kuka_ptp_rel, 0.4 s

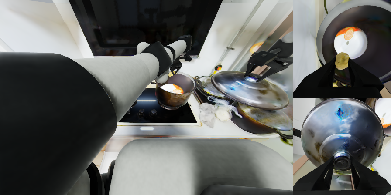R joints -104 83 -85 -86 12 -26 -91, 382 -409 364, 0 0 -100, 94 34 0, 42. L joints -74 -28 -32 -30 -35 48 -76, 631 -139 252, 17 -16 -97, -97 -18 -14, 32. Torso joints 600. Base. Camera 64 61 559, 70 0 -71, 0 -100 0

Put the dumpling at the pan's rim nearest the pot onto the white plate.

R: GRIP(0.0)
L: PTP_REL {A1 19.83, A2 -5.06, A3 10.83, A4 -2.44, A5 -23.04, A6 -3.60, A7 5.45}
L: GRIP(30.3)
SET_base({forward 0.0, left 0.0, turn_left -0.09})
